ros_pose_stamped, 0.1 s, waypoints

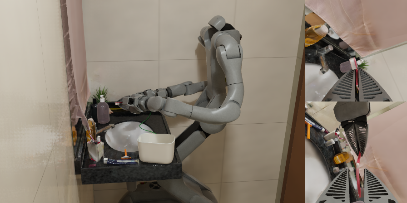R 483 1 173, 92 38 -9, 23 -35 91, 43. L 532 66 203, 58 -78 -24, -17 -40 90, 6. Camera 534 1786 836, -10 -93 -34, -99 10 0
right_pose: {position: {x: 0.4829, y: 0.0012, z: 0.1732}, orientation: {x: 0.528, y: 0.514, z: 0.628, w: 0.251}}
right_gripper: {position: 0.0429}
left_pose: {position: {x: 0.5325, y: 0.0657, z: 0.2026}, orientation: {x: 0.781, y: 0.102, z: 0.303, w: 0.536}}
left_gripper: {position: 0.0061}

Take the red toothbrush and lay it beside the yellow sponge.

right_pose: {position: {x: 0.4988, y: 0.0046, z: 0.1742}, orientation: {x: 0.530, y: 0.512, z: 0.627, w: 0.253}}
right_gripper: {position: 0.0445}
left_pose: {position: {x: 0.5323, y: 0.0660, z: 0.2017}, orientation: {x: 0.782, y: 0.102, z: 0.304, w: 0.535}}
left_gripper: {position: 0.0000}
